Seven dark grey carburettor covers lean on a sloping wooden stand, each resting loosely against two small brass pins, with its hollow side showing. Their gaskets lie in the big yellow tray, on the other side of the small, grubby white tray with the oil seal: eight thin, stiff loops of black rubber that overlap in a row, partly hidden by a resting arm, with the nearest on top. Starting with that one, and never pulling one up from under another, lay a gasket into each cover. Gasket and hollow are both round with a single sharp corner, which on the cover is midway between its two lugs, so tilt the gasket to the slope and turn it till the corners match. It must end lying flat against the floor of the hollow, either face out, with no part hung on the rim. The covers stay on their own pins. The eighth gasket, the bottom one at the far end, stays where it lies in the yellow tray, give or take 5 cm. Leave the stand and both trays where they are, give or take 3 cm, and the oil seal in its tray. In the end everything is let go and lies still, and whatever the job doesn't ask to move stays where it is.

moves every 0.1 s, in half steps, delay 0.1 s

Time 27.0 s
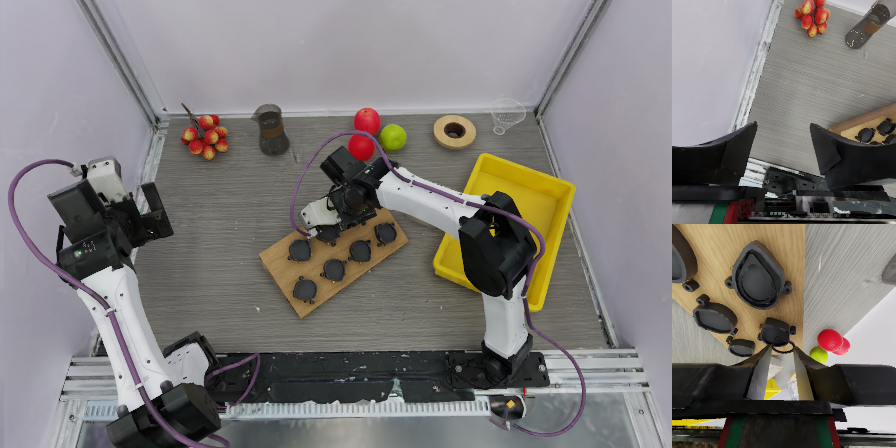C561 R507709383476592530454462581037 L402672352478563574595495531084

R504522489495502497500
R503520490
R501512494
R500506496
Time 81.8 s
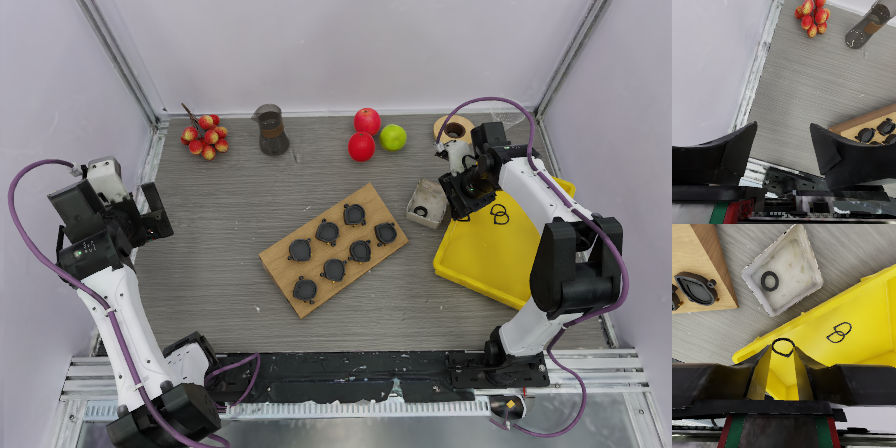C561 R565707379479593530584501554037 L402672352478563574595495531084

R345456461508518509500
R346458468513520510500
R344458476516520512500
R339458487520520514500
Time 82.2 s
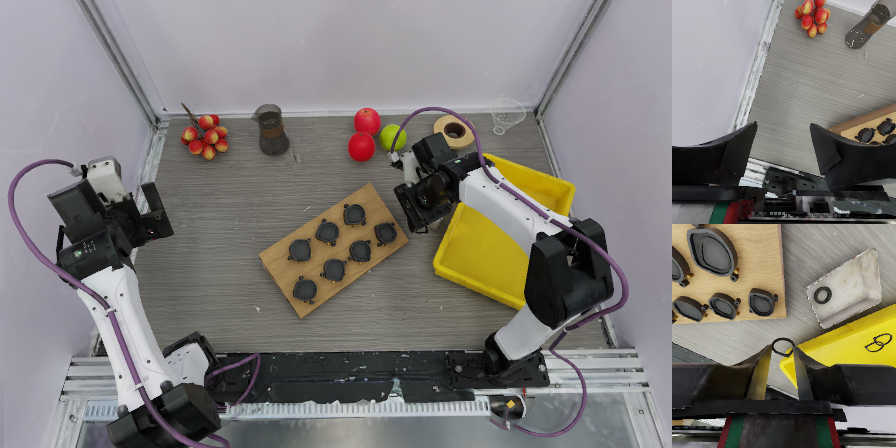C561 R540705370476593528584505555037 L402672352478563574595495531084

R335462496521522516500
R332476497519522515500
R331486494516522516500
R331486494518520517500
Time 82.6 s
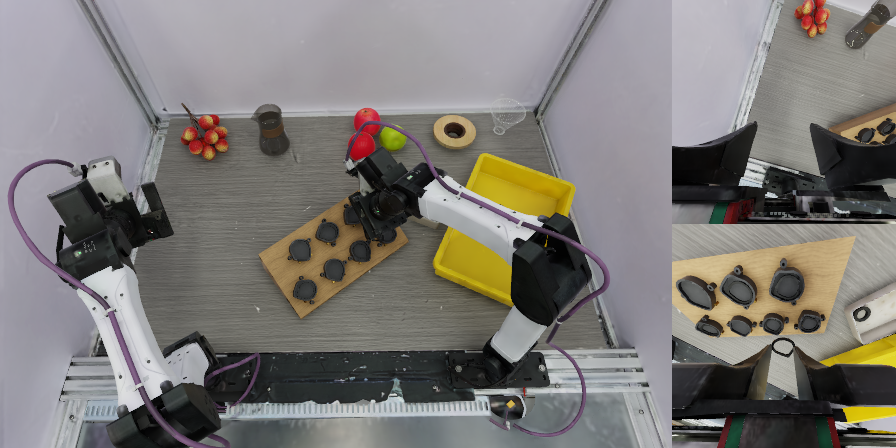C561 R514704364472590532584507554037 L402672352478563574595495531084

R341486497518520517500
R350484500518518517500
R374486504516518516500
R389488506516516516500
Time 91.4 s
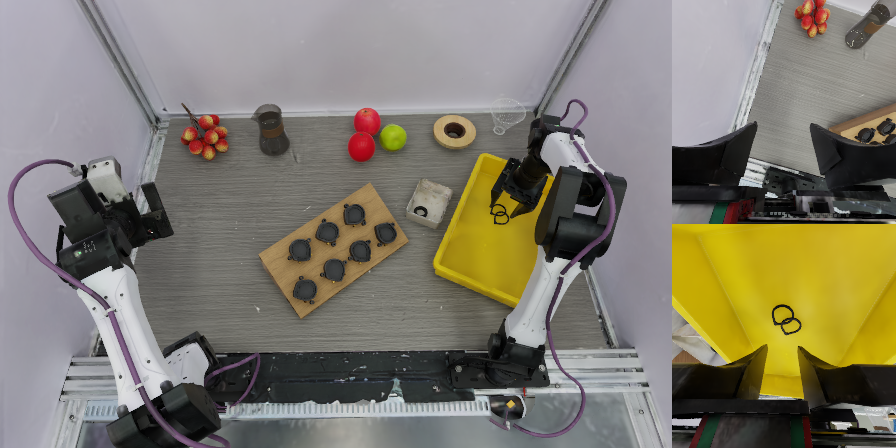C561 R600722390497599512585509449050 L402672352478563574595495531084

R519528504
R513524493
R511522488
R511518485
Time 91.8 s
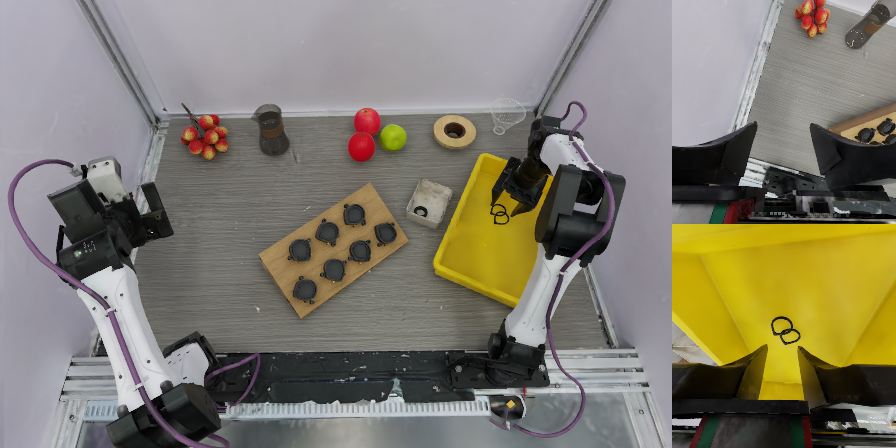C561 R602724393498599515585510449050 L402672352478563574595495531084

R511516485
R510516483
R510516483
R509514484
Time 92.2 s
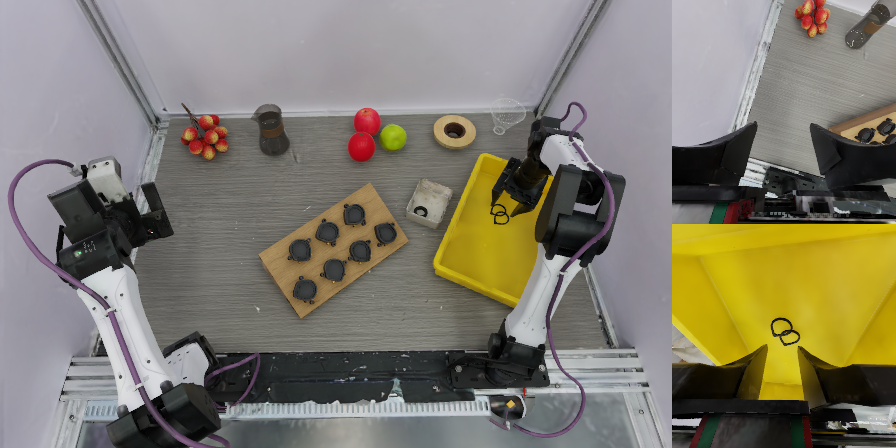C561 R602725393498599515585509448050 L402672352478563574595495531084

R507506492
hold
hold
hold
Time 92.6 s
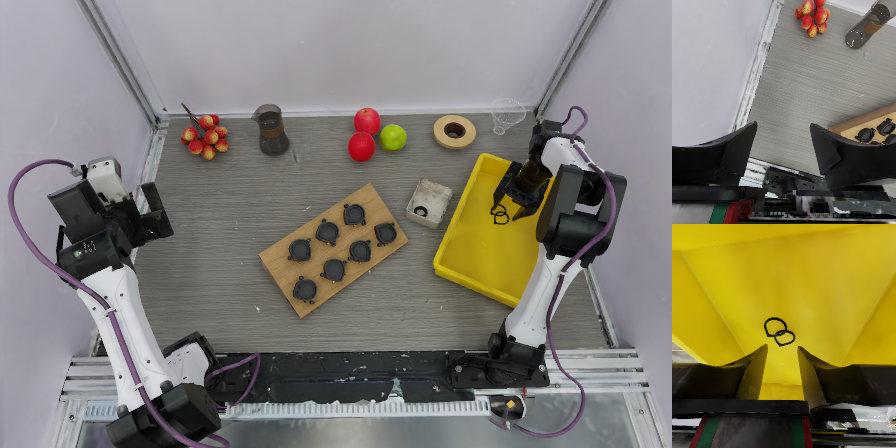C561 R603726391499599514585508448050 L402672352478563574595495531084

hold
R497510498497502498500
R497516498
R496522500494502499500
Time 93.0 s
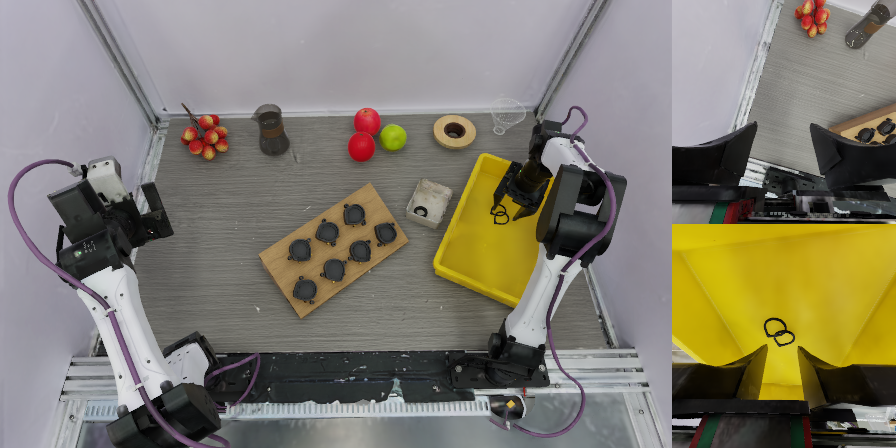C561 R603727391500599513585507448050 L402672352478563574595495531084

R496522500494504499500
R495518502494504499500
R495512504
R496510507
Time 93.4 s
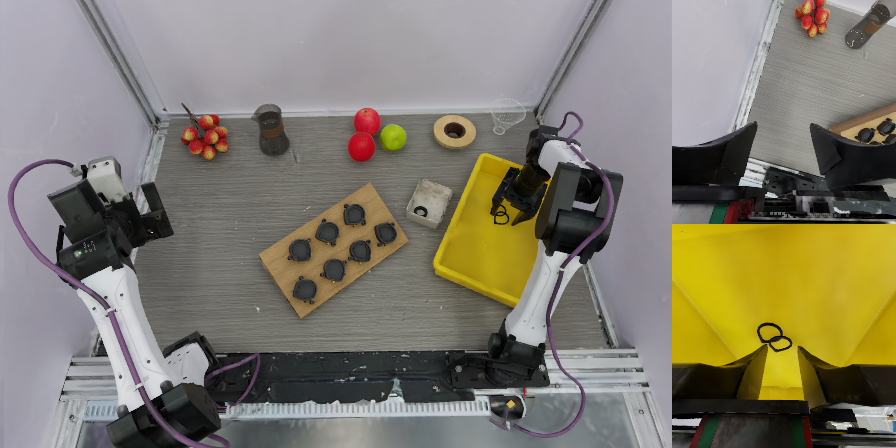C561 R604731390500600509585505448050 L402672352478563574595495531084

R495504509
R493502508
R493500505
R493500505
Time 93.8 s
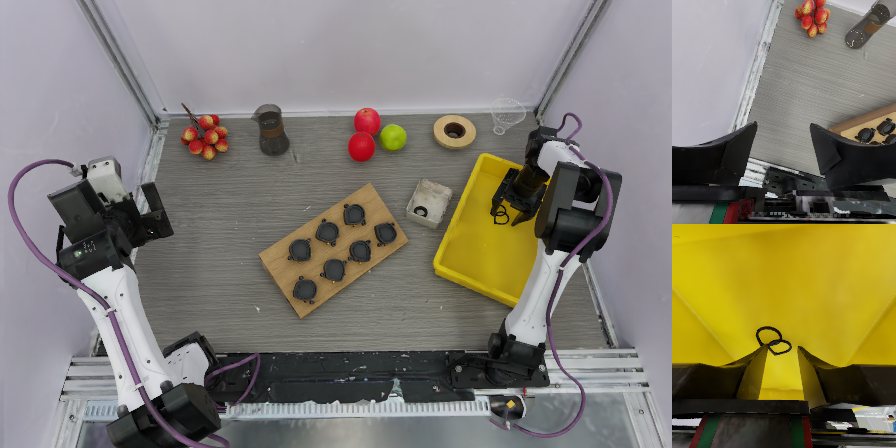C561 R604732390501600509585504448050 L402672352478563574595495531084

R493500505
R493500505
R493500505
R494500503
R494498503
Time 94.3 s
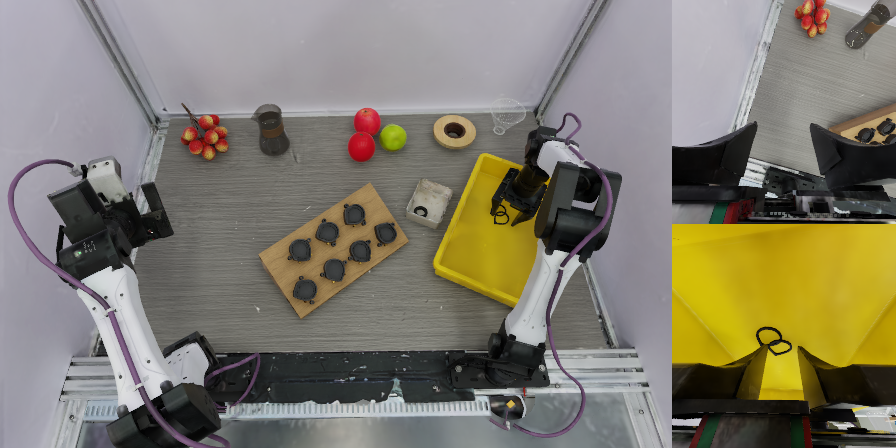C561 R604732390501600509585504447050 L402672352478563574595495531084

R494498503
R496498502
hold
hold
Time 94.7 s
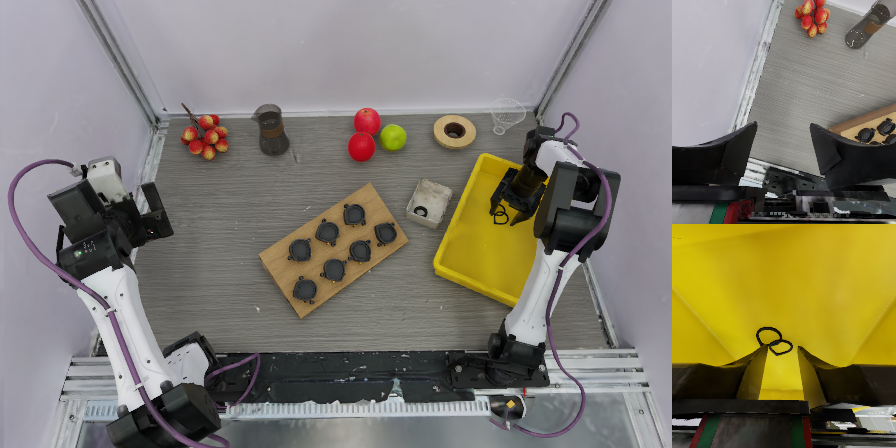C561 R603732391502600509584504446050 L402672352478563574595495531084

hold
R499498502500498500480
R499498502500500500480
R500500500500500500485
R504498500501500498494
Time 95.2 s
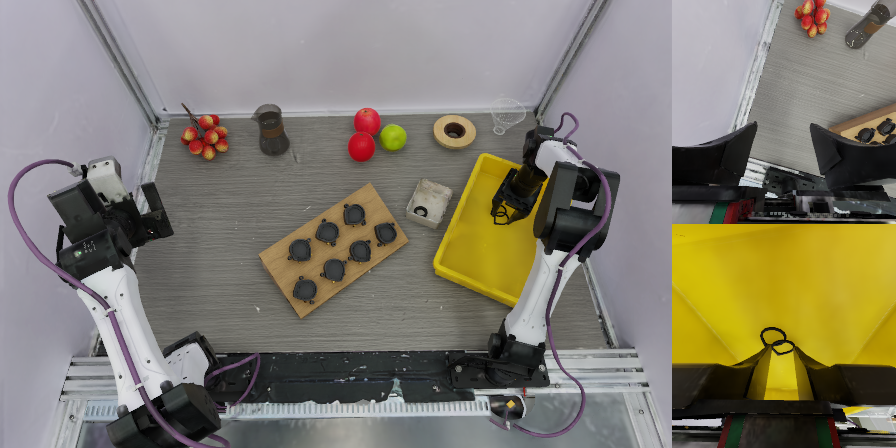C561 R603732391501600509584504447037 L402672352478563574595495531084

R503500499501500498494
R503500499501500498494
R503498499500500500504
R503500499
R503500499
hold
R500480500500496500500
R498462499501494498500
R482428492504482500500
R465398485506470501500
R424374471509454500500
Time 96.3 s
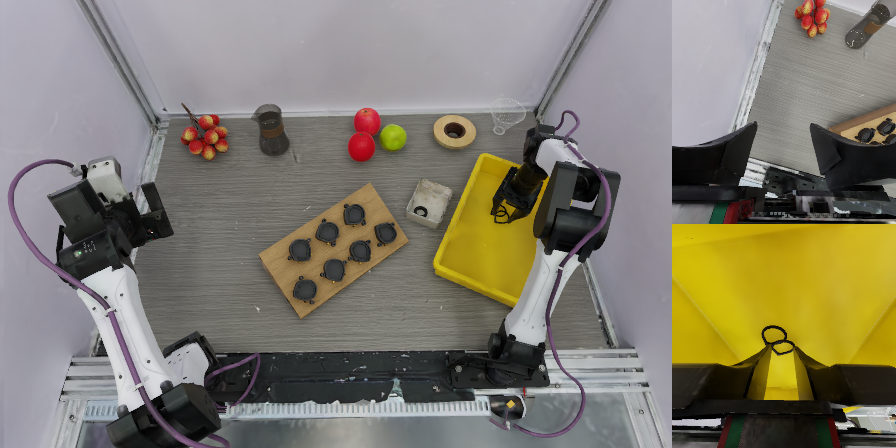C561 R602730391501600509586504448037 L402672352478563574595495531084

R393356462513442501500
R361370449515436502500
R345396433513434505500
R342434418507436504500
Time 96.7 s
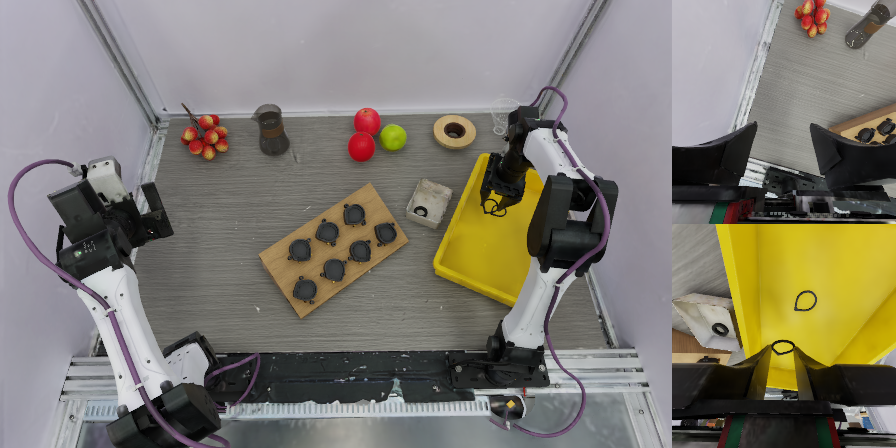C561 R587712388499599517596506473037 L402672352478563574595495531084

R343458416505438503500
R345470421509440500500
R344476426513442501500
R346480431516444500500
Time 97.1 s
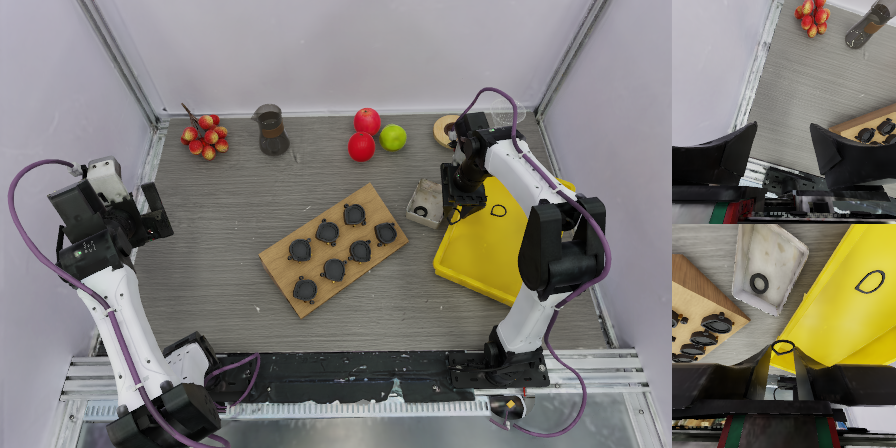C561 R561707376492598518600507506037 L402672352478563574595495531084

R347484441521446500500
R349492447523448499500
R350498448526450499500
R352504449526452499500
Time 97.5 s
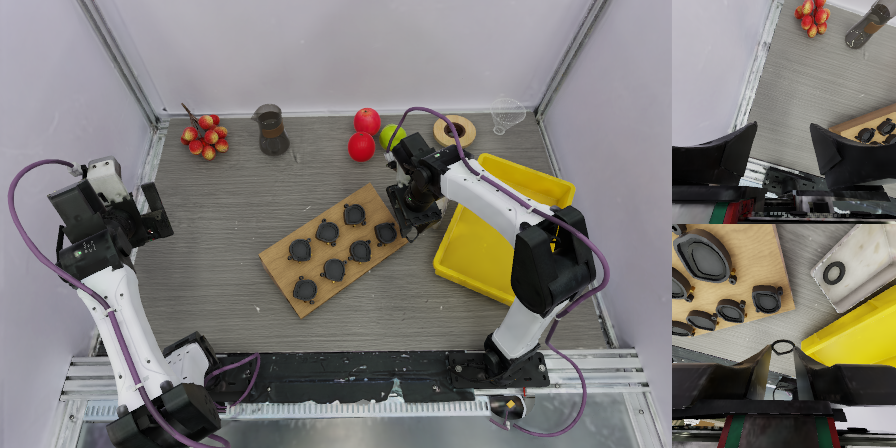C561 R535706365486597520592505539037 L402672352478563574595495531084

R352510453527454497500
R363520462525458496500
R372528471525462496500
R389522485523470499500
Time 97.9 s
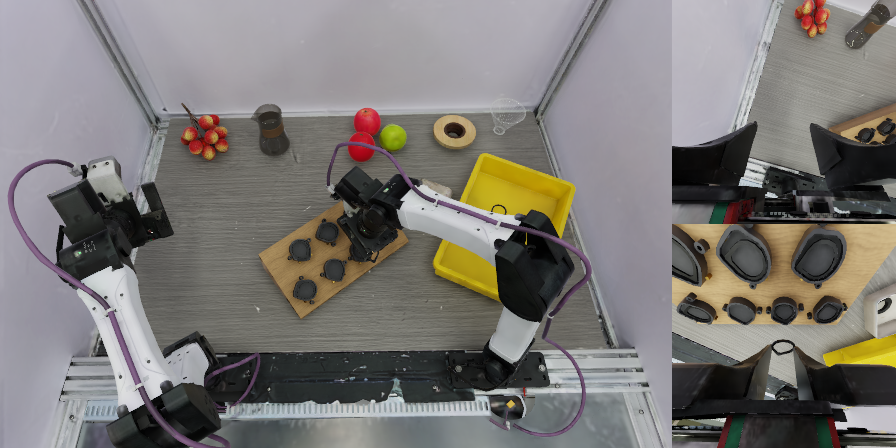C561 R513710354483595524577498564037 L402672352478563574595495531084

R401514492524474502500
R423508502521480503500
R438510504519484504500
R458506509514490503500
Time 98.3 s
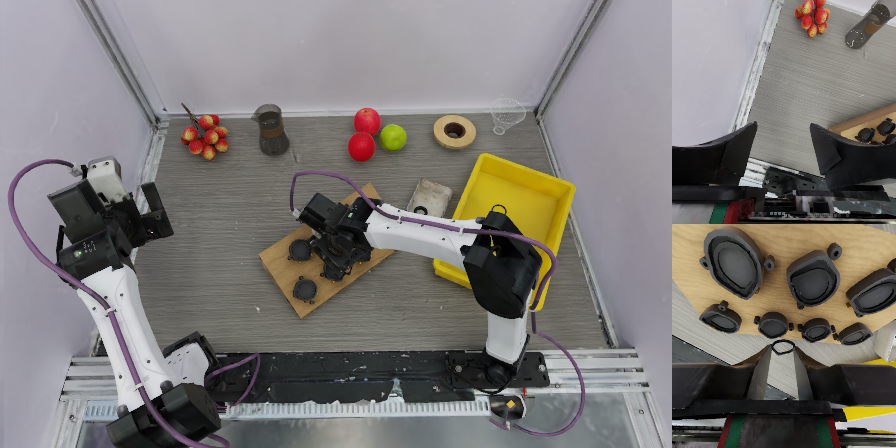C561 R500715350481594528568492573037 L402672352478563574595495531084

R472504514511496504500
R480498514509498505500
R483492513509498505500
R487490511507498504500
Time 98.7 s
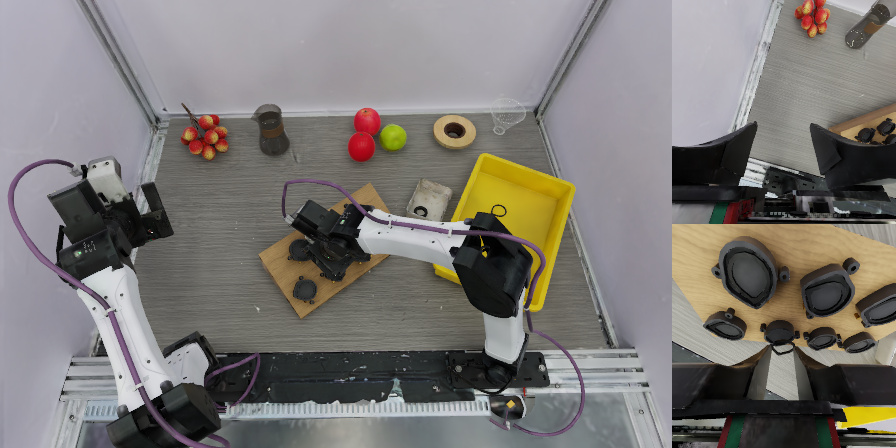C561 R497717350480593530566490575037 L402672352478563574595495531084

R490492510505498503500
R490492510505498503500
R490492510505498503500
R491492508505498503500
R492492507
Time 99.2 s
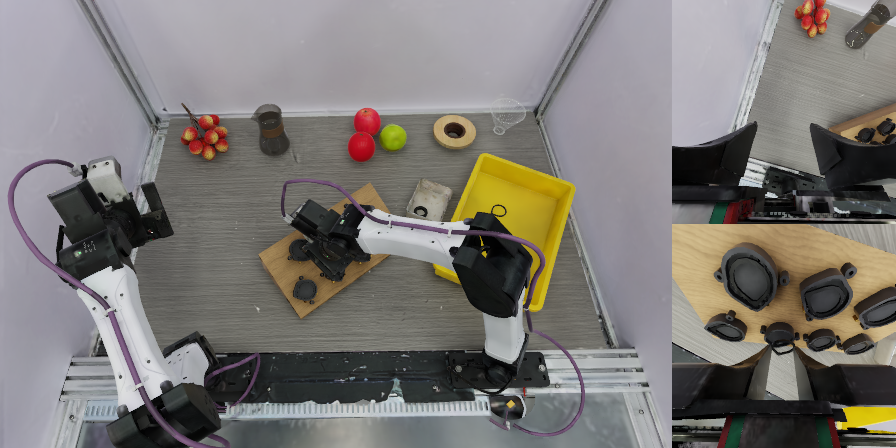C561 R496717350479593531566490575037 L402672352478563574595495531084

R495494504
R497496501
hold
hold
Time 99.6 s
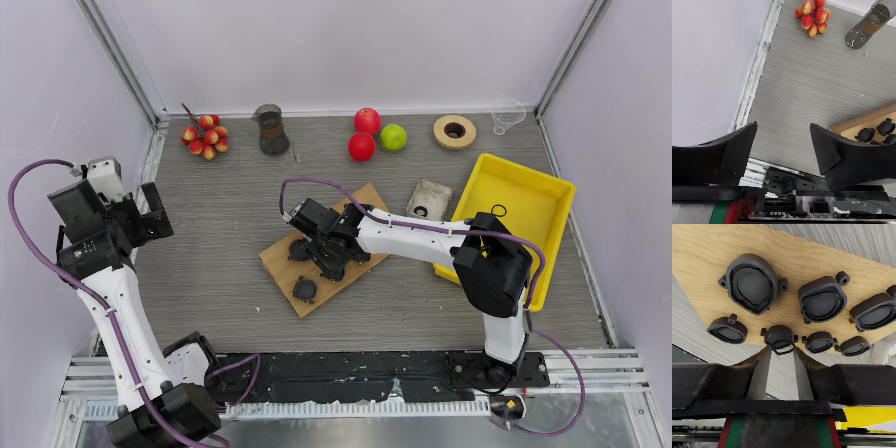C561 R495716351478592532565489575037 L402672352478563574595495531084

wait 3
R499506497
R499512497
R498516496
R500522496
R503528495
R507532492
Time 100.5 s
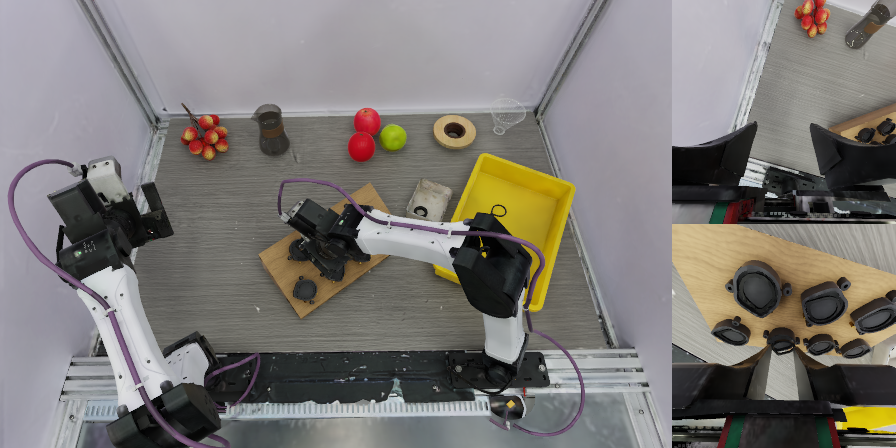C561 R493716351476591533565490575037 L402672352478563574595495531084

R511532493497502494500
R514528492497502494500
R513524493497502494500
R513522493
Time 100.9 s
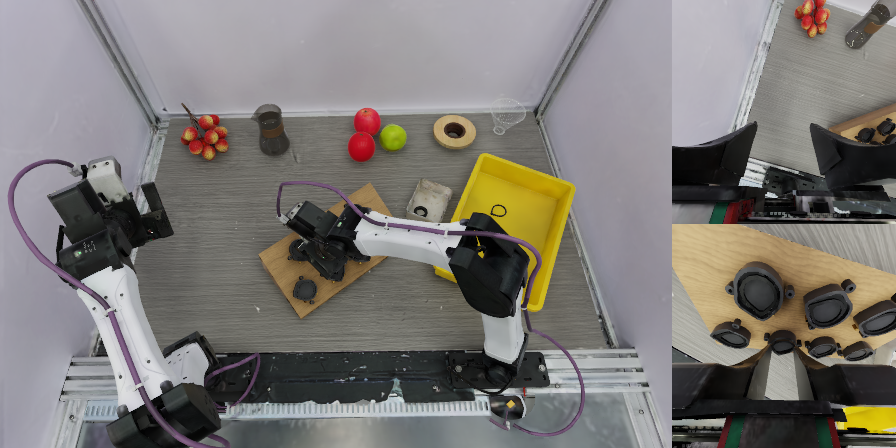C561 R493718351476591533565489575037 L402672352478563574595495531084

R513520493
R513520493
R511518493
R510514494
R505506496
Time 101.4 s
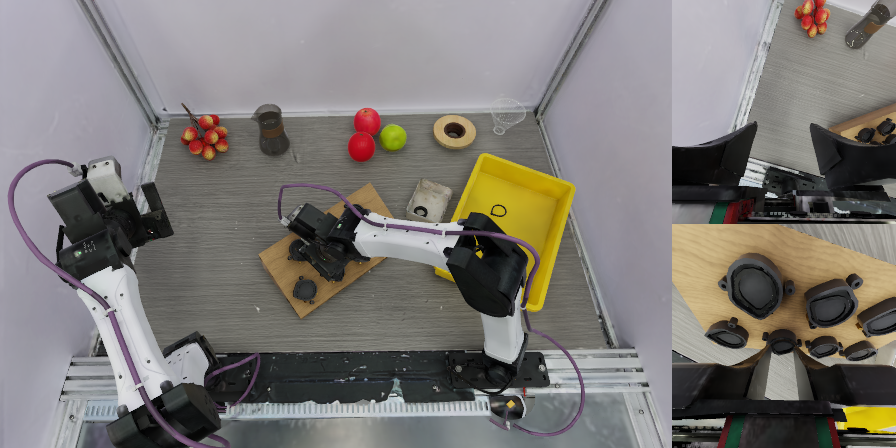C561 R494720351478592533565489575037 L402672352478563574595495531084

hold
hold
hold
R500498500501500503514
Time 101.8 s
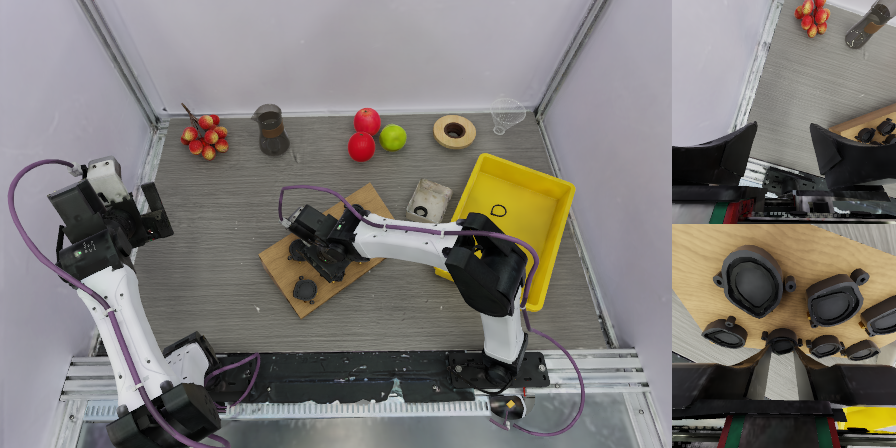C561 R495720350479592532565489575037 L402672352478563574595495531084

R500498500501500503514
R500498500500500500512
R499494502
R497494501
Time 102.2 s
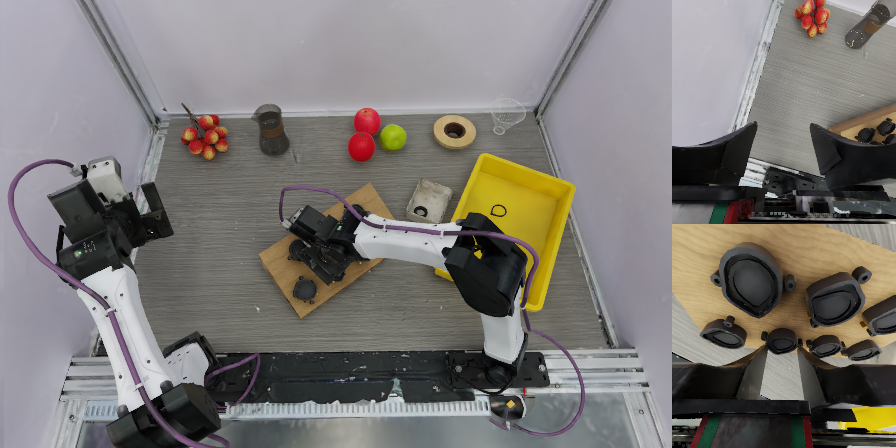C561 R495721350479592532565489575049 L402672352478563574595495531084

R499496502
R497494501
R497496501
R497494501
R497496501
R499496502
R499496502
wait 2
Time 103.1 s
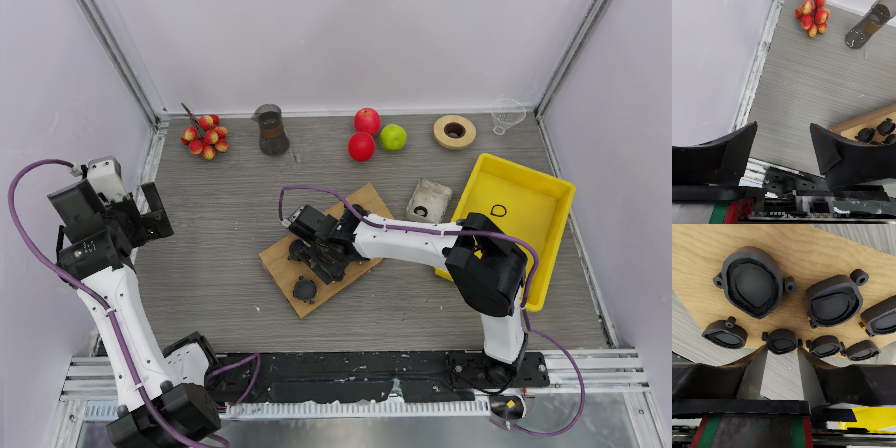C561 R494720351479592533565489575049 L402672352478563574595495531084

hold
hold
hold
R502486497
R503472495
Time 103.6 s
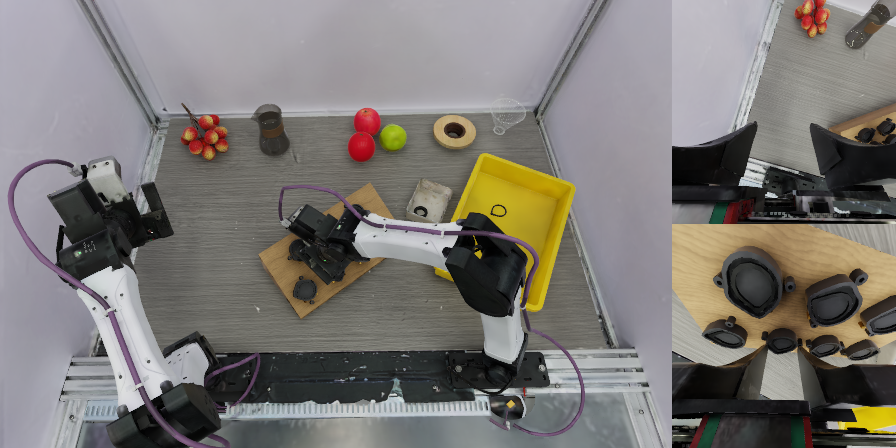C561 R495720350479592532565489575049 L402672352478563574595495531084

R509440489
R511412485
R514392480
R516378477
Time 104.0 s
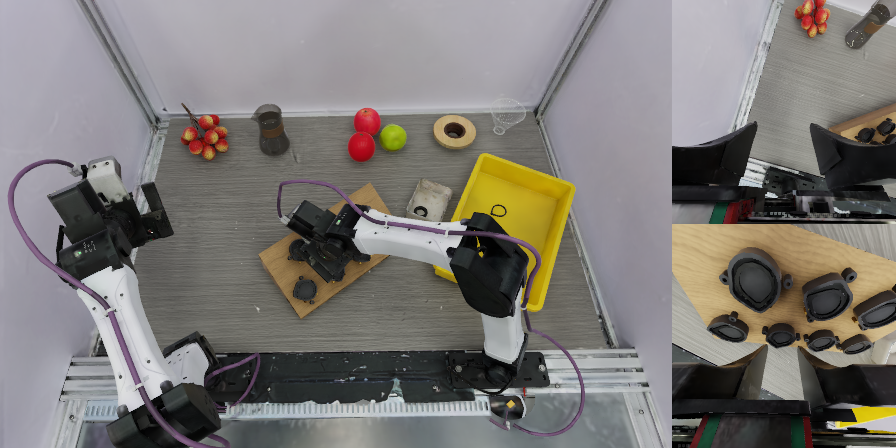C561 R495715350480593532565488575049 L402672352478563574595495531084

R520394477
R524418477
R525446480
R521462484
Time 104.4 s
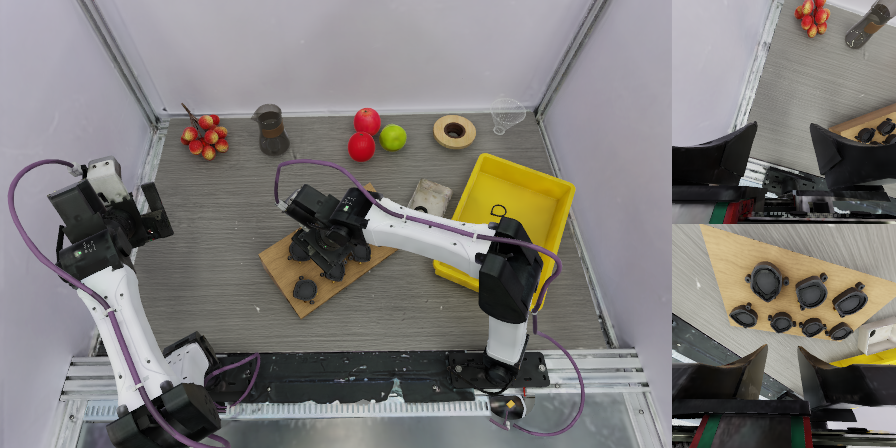C561 R495700348478592533565489575049 L402672352478563574595495531084

R514472487
R509476492
R506480494
R505482496
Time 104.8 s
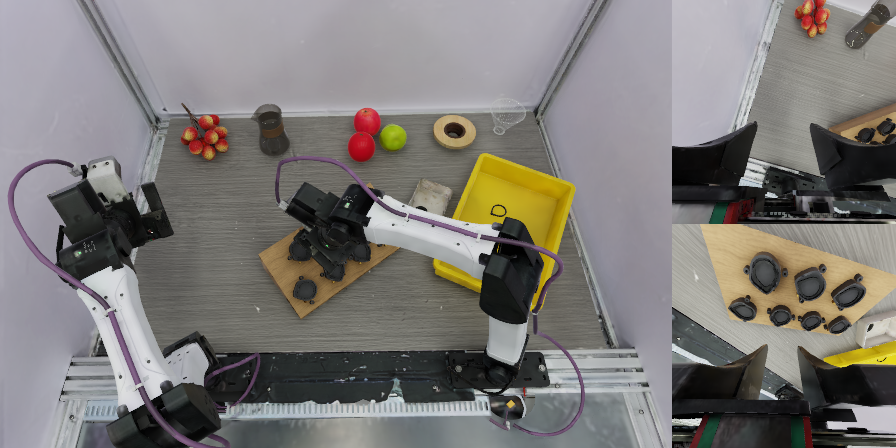C561 R497698347480593531565489575049 L402672352478563574595495531084

R502480497504500505500
R502480497503500506500
R501482498504500505500
R503488499
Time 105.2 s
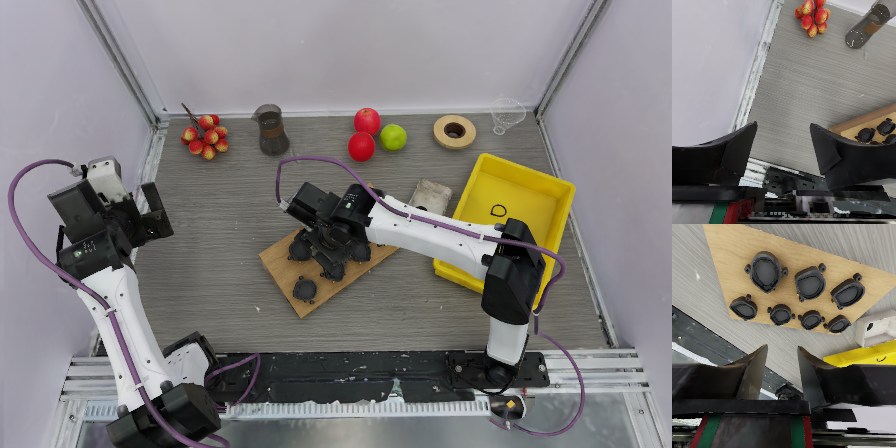C561 R497697346479593532565489575049 L402672352478563574595495531084

hold
R502508501
R502510501
R502510501
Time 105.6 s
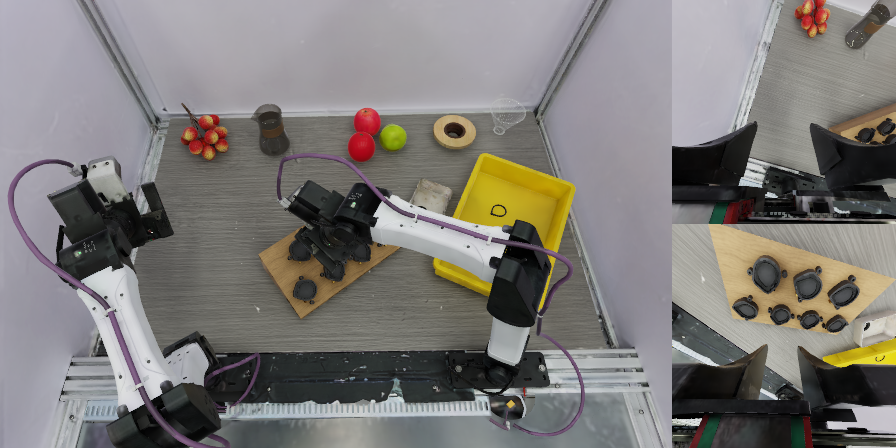C561 R497695346478592533565489575049 L402672352478563574595495531084

R501508498
R501508498
R500508500
R500506500
R500506500
R499504502
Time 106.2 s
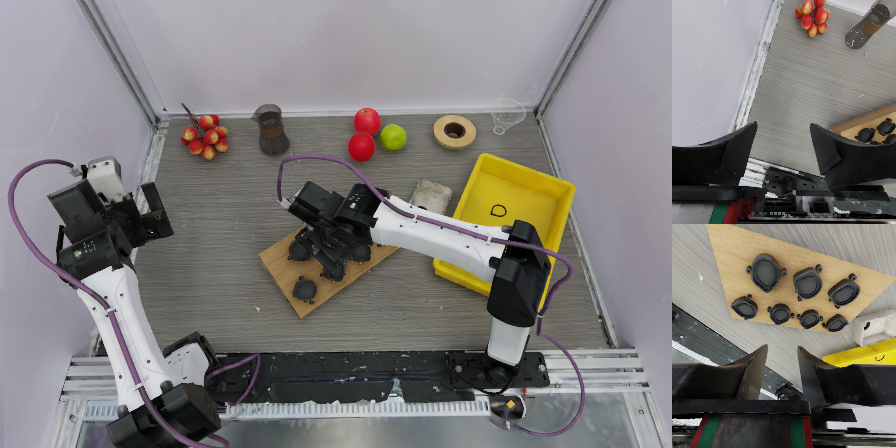C561 R498695346478592533565488575049 L402672352478563574595495531084

R497504501
hold
hold
hold
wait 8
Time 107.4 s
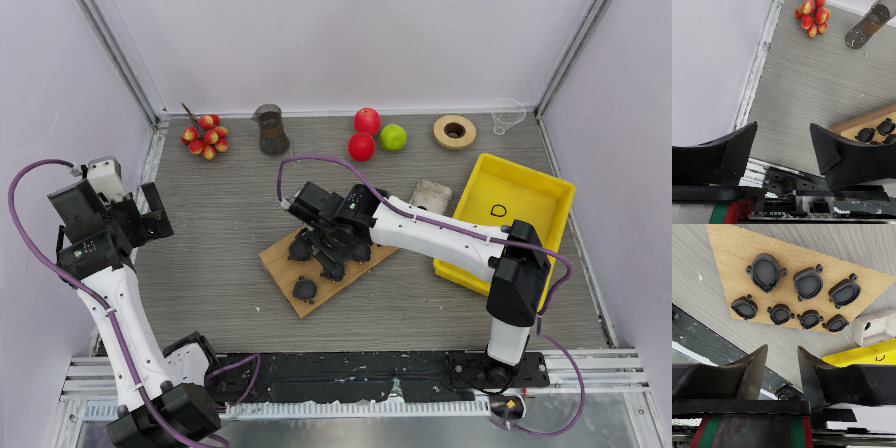C561 R498696346478592533565488575049 L402672352478563574595495531084

hold
hold
hold
hold
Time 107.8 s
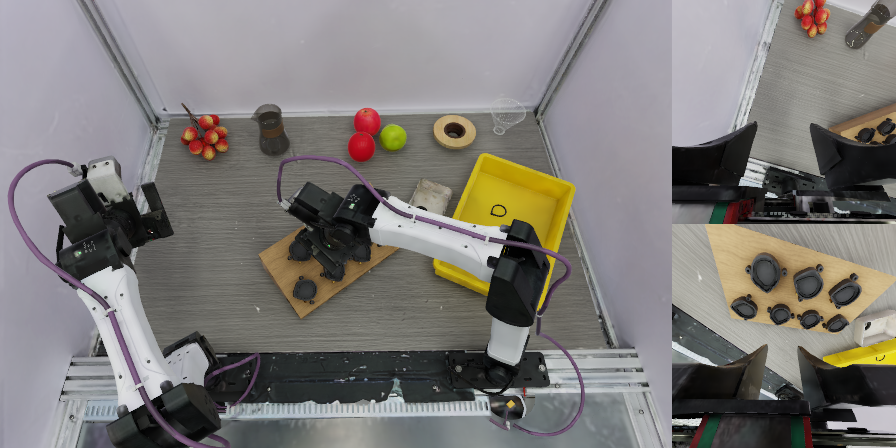C561 R498696346479592533565488575049 L402672352478563574595495531084

done
